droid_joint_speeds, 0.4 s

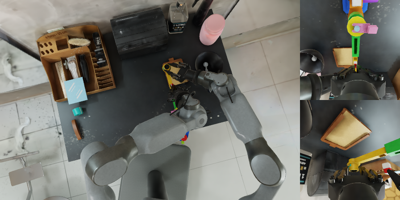R joints 42 71 -102 54 -78 7 39, 719 63 111, 31 77 -56, -92 38 1, 37. L joints 119 86 -83 -80 -4 2 66, 624 26 143, 50 20 -84, -38 93 0, 7. Camera 421 114 1150, 12 1 -99, 14 -99 1

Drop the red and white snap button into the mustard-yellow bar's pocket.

[0.02, -0.04, 0.00, 0.08, -0.01, -0.01, -0.03, 0.74, 0.00, 0.00, 0.00, 0.00, 0.00, 0.00, 0.00, 1.00]
